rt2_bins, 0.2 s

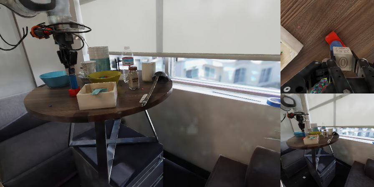R 432 40 113, -2 0 -100, 9 100 0, 30. Camera 66 -596 240, 76 54 -36, 56 -83 -5

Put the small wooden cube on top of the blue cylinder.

0 128 128 128 128 128 128 255
